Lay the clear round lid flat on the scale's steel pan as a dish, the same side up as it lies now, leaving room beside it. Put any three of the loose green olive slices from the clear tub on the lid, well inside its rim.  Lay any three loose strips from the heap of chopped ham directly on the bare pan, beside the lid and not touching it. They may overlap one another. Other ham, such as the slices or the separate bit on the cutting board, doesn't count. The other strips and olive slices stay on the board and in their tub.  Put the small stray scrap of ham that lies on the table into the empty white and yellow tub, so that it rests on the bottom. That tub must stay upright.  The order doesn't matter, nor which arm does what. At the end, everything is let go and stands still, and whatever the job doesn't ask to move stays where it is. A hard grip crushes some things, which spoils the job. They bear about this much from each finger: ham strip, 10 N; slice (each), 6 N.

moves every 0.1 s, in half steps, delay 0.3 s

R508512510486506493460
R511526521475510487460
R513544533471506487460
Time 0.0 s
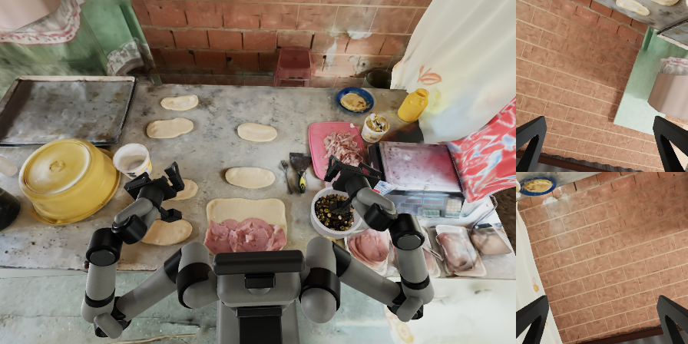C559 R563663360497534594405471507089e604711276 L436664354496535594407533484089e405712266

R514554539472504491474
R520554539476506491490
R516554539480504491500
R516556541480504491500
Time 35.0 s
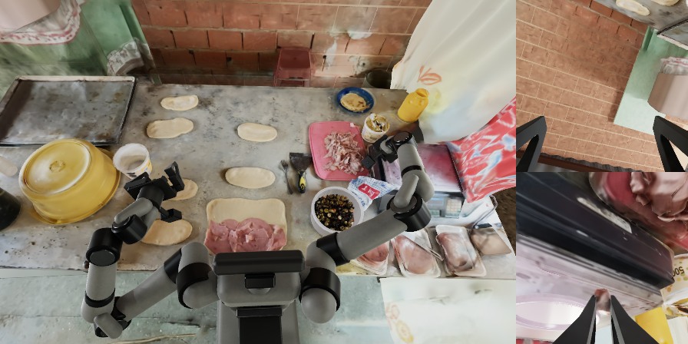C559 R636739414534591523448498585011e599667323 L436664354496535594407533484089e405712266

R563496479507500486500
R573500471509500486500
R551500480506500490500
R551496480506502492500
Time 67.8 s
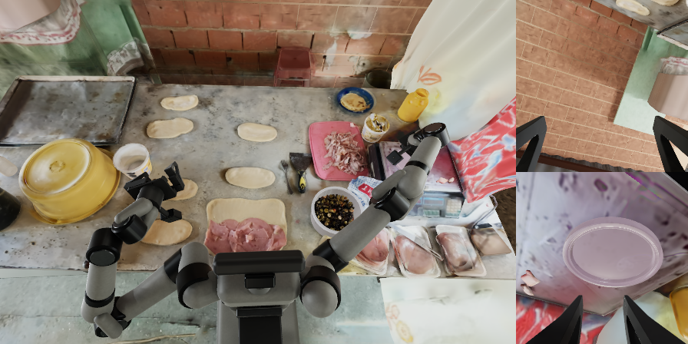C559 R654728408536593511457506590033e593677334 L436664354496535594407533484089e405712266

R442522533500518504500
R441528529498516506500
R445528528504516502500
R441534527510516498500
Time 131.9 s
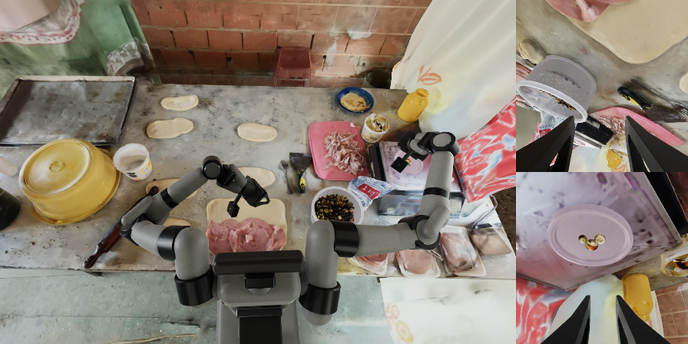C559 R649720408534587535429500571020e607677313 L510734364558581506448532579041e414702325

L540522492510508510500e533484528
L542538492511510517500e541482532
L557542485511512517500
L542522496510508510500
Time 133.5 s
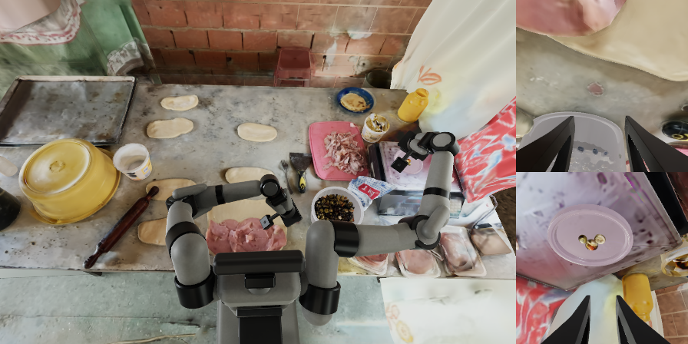C559 R649720408534587535429500571020e607677313 L538760357532594513461501592041e444702342

L512512499
L508508502
L506504500
L504502496
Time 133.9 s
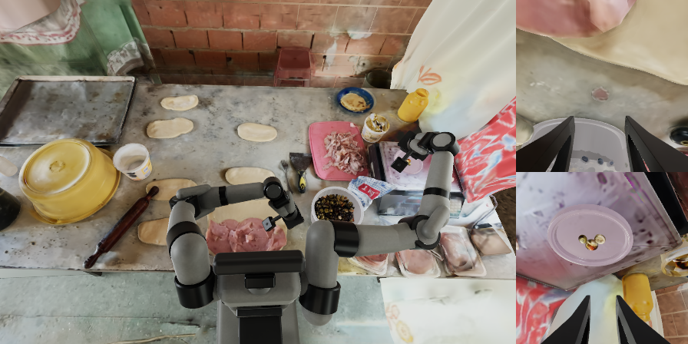C559 R649720408534587535429500571020e607677313 L540763356532594513461501592041e446703343

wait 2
L512516501500502500489
L520528503500502500489
L514522499498502500494
L514518497
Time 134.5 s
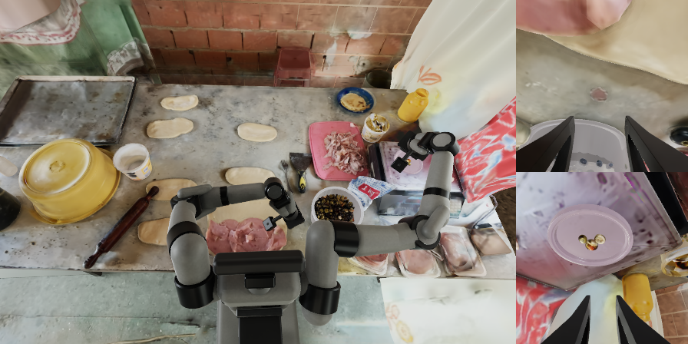C559 R649720408534587535429500571020e607677313 L541764357531594514461499592039e447703343

L514520501
L514522499
L510514496
L508512498
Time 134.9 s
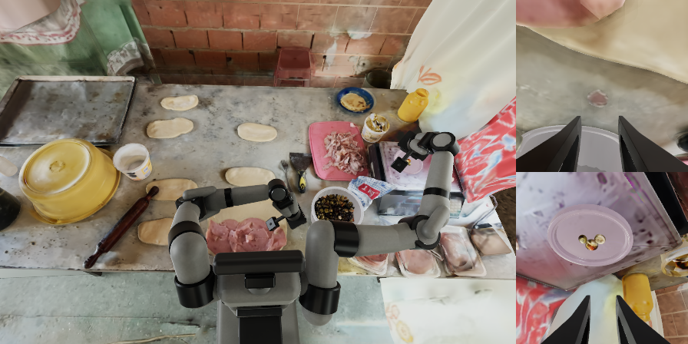C559 R649720408534587535429500571020e607677313 L544768358531594514461499592030e450706343

L506512498
L504510496
L502508496
L502508498e502494502
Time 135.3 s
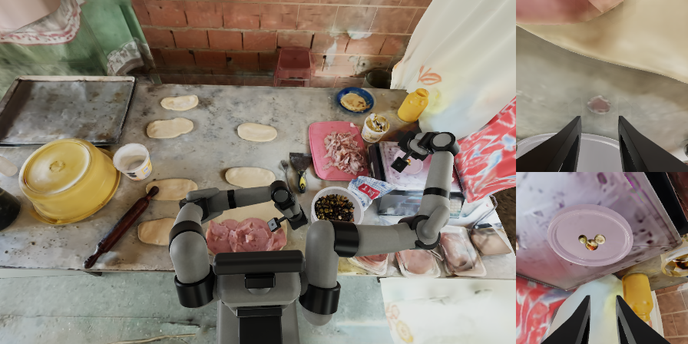C559 R649720408534587535429500571020e607677313 L545771358531594514462499592030e452708343

L502510498e502494502
L500506500
L500504504
L500506502
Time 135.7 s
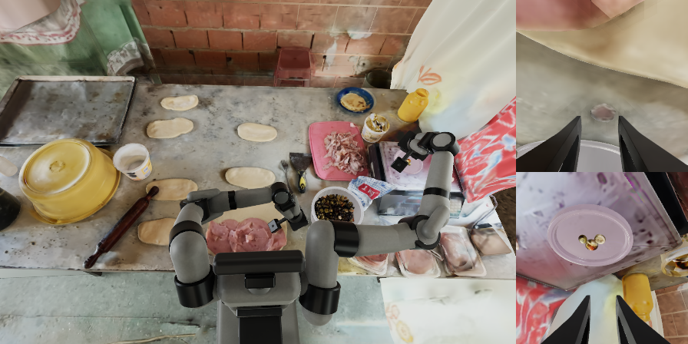C559 R649720408534587535429500571020e607677313 L546773357531594513462500592030e452709343

L500508500
L500508502
L500508502
L498508502
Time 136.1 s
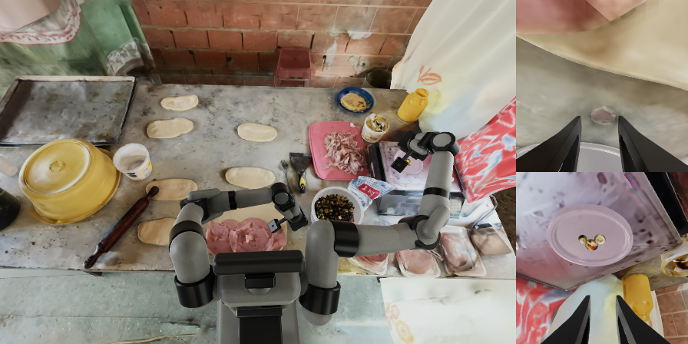C559 R649720408534587535429500571020e607677313 L546774358532594513462500592030e452708343

L498508500
L500508500
L500508500
L500508500
L500508500
L498508500
L498508500
L500508500
L498508500
L498508500
L500508500
L500508500500498502495
L498508500500498502495
L500508500500498500495
L496504500500500500495
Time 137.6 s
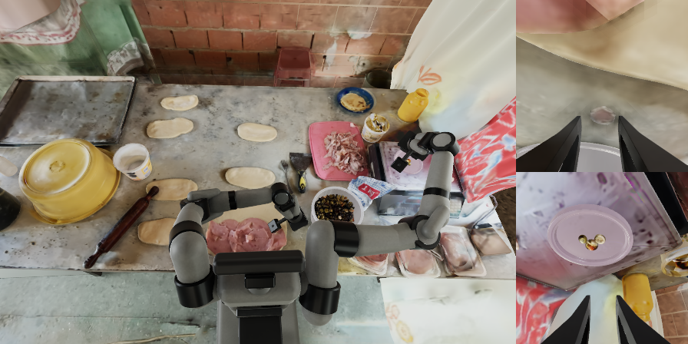C559 R649720408534587535429500571020e607677313 L546774358532594513462500593030e452708343

L498504498500500500495
L498504498500500500495
L496504498500498500495
L496504498500498500495
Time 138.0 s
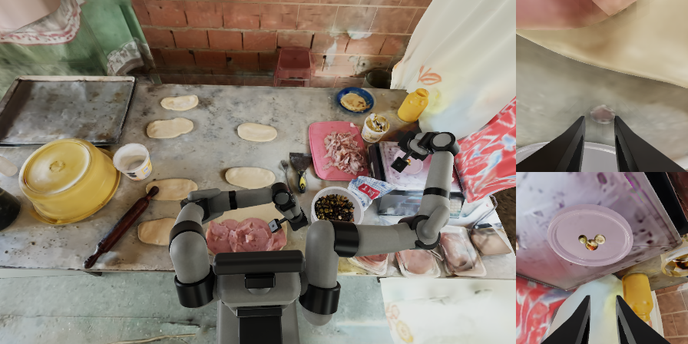C559 R649720408534587535429500571020e607677313 L546774358532594513462500592023e453708343

L496504498500500502495
L496504498500500502495
L498504498500500500495
L498502498500500500508
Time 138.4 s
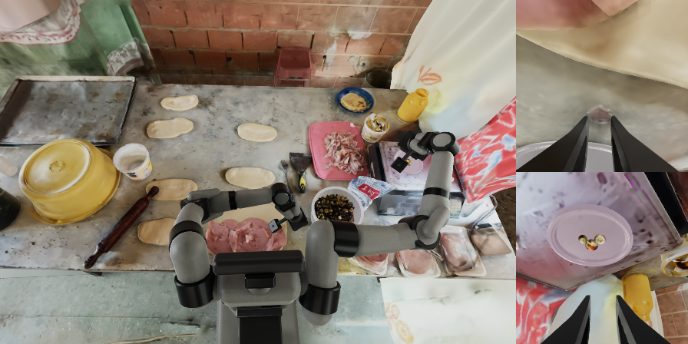C559 R649720408534587535429500571020e607677313 L546774358532594514462500592018e452708343

L498504498
L498504498
hold
hold
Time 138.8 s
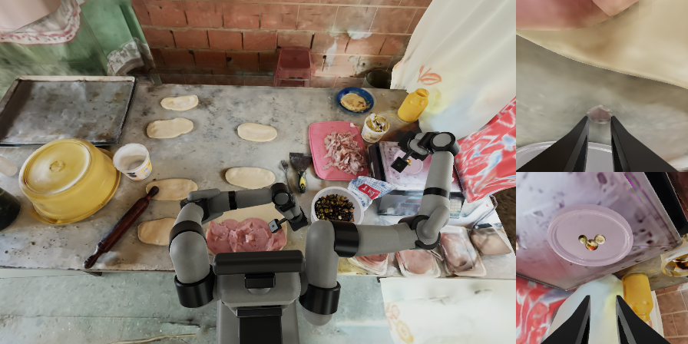C559 R649720408534587535429500571020e607677313 L546774358532594514461500592018e452708343

L498502498
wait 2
L500496498498500500514
L500492498498500500514
L496490496498500500510
L492492492
L492492500
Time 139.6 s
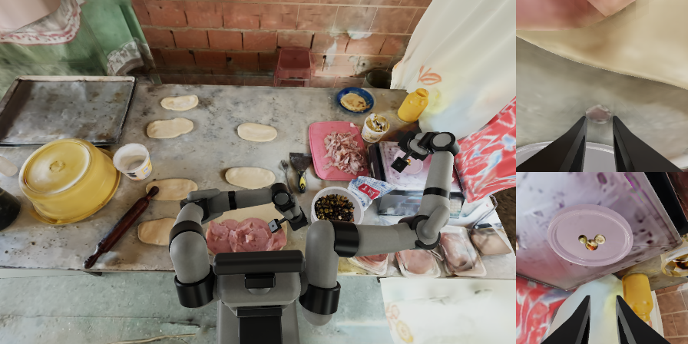C559 R649720408534587535429500571020e607677313 L546774358532594515461499592021e452708343

L498494506
L500498508
L500500508
L500502508
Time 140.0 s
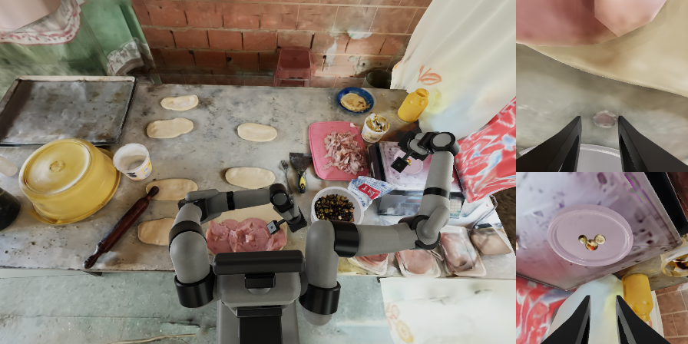C559 R649720408534587535429500571020e607677313 L545774356532594513461501592030e451708342

L500500508
L500502506
L500502506
L500502506
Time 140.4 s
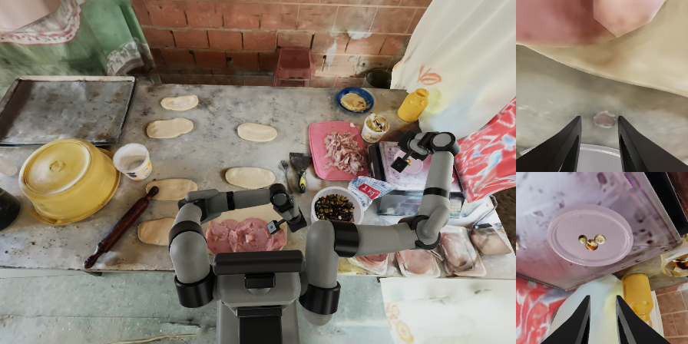C559 R649720408534587535429500571020e607677313 L545774356532594513462501592030e451708342

L500502506
L500502506
L500502506
L500502506
L500502506
L500502506
L500502506
L500502506
L500502506
L500502506502500500495
L500502506502500500495
L500502506502498500495
L500502506500498500495
L500500504500498500495
L500500504500498500495
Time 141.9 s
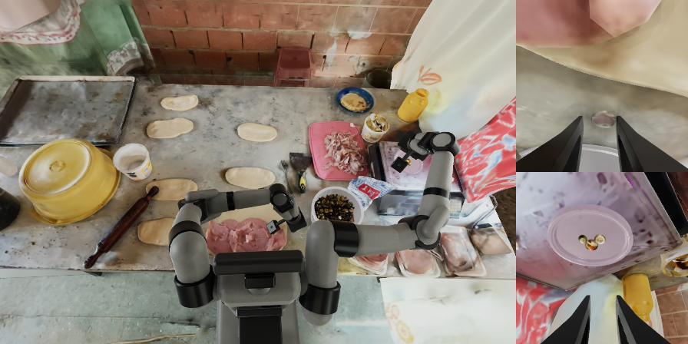C559 R649720408534587535429500571020e607677313 L545774357532594513462500593027e451708342

L498500504500498500495
L498500504500500500495
L498500504500500500495
L500500504500500500495
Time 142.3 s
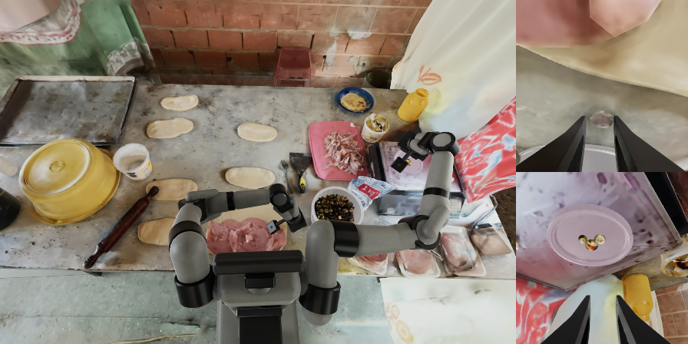C559 R649720408534587535429500571020e607677313 L545774357532594513462500593023e451708342

L500500504500498500495
L500500504500498500495
L500500504500500500495
L500500504500500500508
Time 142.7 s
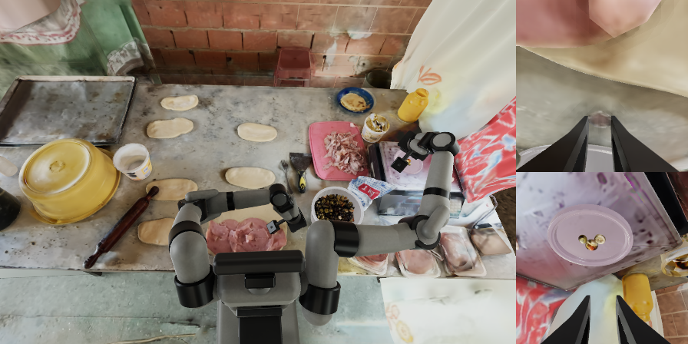C559 R649720408534587535429500571020e607677313 L545774357532594513462500593018e451708342

L498500504
L500500504
L498500504
L498500504
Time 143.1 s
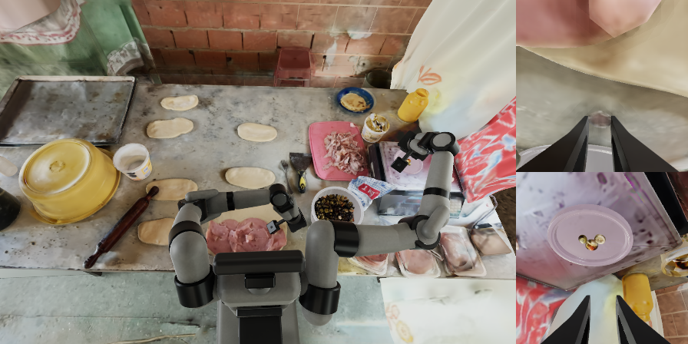C559 R649720408534587535429500571020e607677313 L545774357532594513462500593018e451708342

L500500504
L498500504
L498500504
L500500504
L500500504
L498500504
L498500504
L500500504
L498500504
L498500504
L484472505500494500500
L470446507498488500500
L455428528500476496500
L446420550504464492500
L436438551502460492500
L438450551502460494500
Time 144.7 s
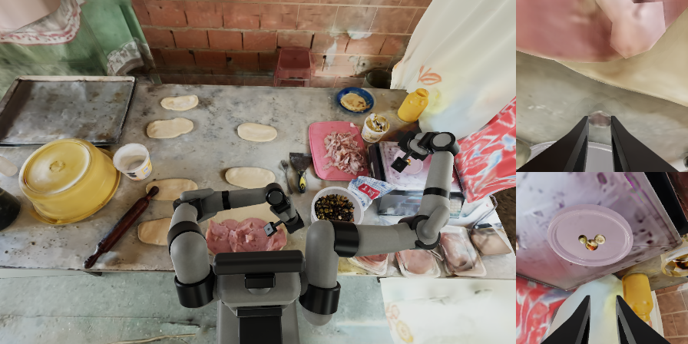C559 R649720408534587535429500571020e607677313 L541771354531595511459503591018e447707342

L464468536502474496500e461490484
L466466535502476494500e463494482
L460462536500468490500
L440466547500460492500
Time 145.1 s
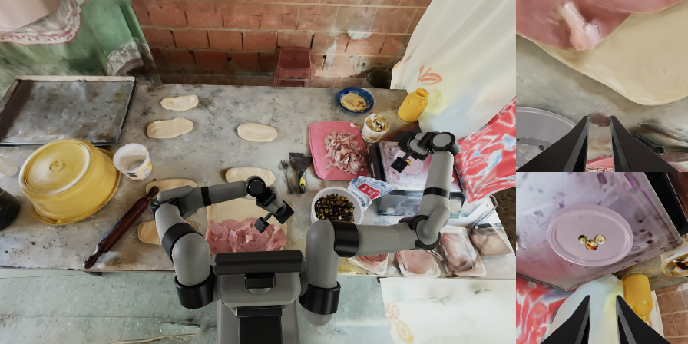C559 R649720408534587535429500571020e607677313 L528760362531593519436506576018e432699338

L438468549500458494500
L440468543500460494500
L440470543500460492500
L436472545500460492500e458490462
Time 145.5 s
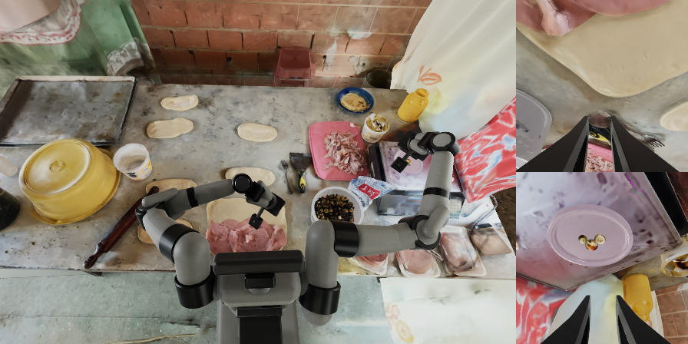C559 R649720408534587535429500571020e607677313 L519754367530592524421511560018e423697333

L434474545500460494500e462490462
L436478541498462494500
L434478539498462494500
L457480530502476496500
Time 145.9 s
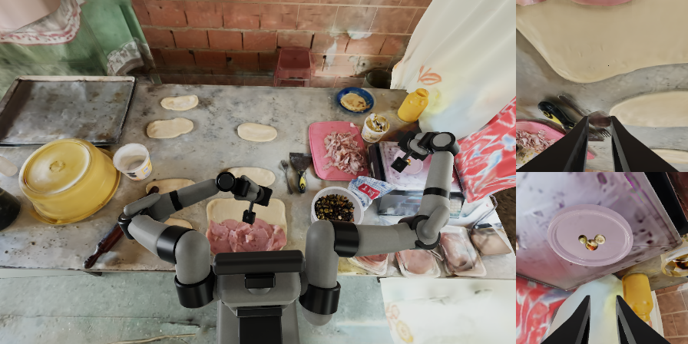C559 R649720408534587535429500571020e607677313 L509751374528591530409515539018e415694326

L457480528502476496500
L448478534500470492500
L452478534502476496500
L453482530502476496500
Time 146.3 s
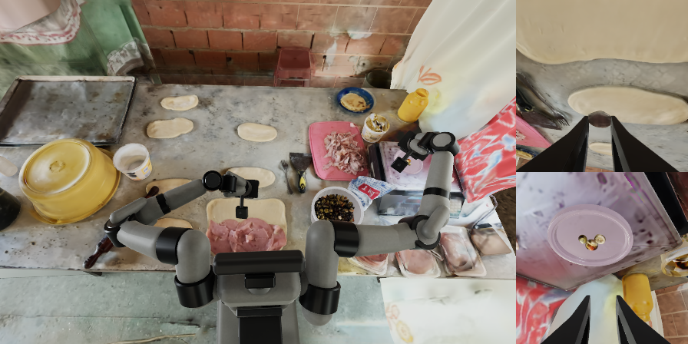C559 R649720408534587535429500571020e607677313 L496749379523591534403519514018e408690319

L447480532502472492500
L447480532502476494500
L447482528502476496500
L445480532502472494500
